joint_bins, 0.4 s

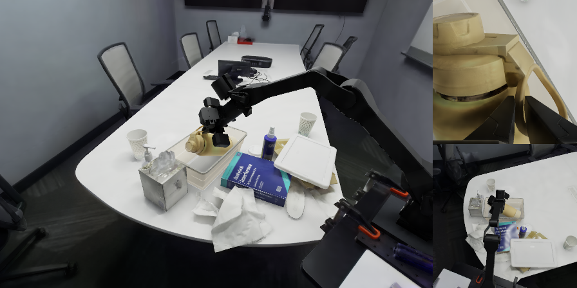R joints 13 144 116 -19 -6 -60, 618 164 187, 63 26 -73, 77 -33 54, 5. Camera 70 572 602, 63 -53 -57, -63 -77 3

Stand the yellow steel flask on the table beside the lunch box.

124 118 113 144 127 128 0
